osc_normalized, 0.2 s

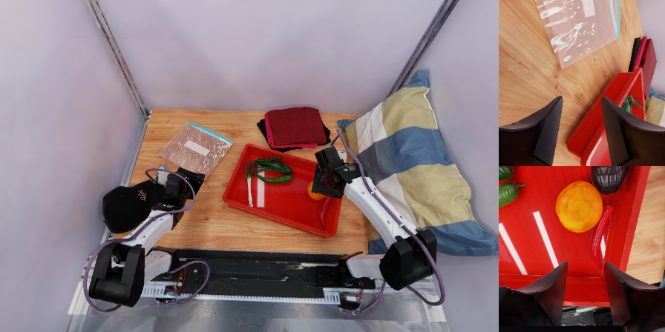R 266 -231 145, 44 -12 -89, -22 -98 3, 46. L 320 239 97, 85 -3 -52, 44 -49 75, 50. Camera -166 32 995, 53 1 -85, 3 -100 1

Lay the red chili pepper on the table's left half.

[-0.090, 0.003, -0.091, -0.072, 0.069, -0.110, 0.14, -0.016, -0.034, -0.130, -0.126, -0.021, 0.158, 0.06]
